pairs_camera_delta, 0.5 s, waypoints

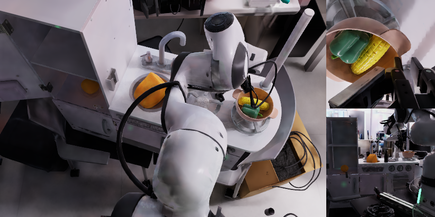R 268 -74 945, 41 37 83, -30 -81 51, 18. Camera 904, 0 -45 -89

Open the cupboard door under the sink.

position x=-29 y=+70 z=-95 rotation rx=+1.9 ry=-1.5 rz=-6.4
